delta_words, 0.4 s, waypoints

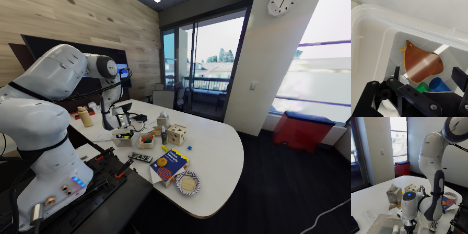R -475 625 755, 3 100 1, -97 4 -25, 87. Camera 660, 0 44 90, 100 1 0

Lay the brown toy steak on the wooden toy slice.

R down 30 away 3 tipaway 0 open 1
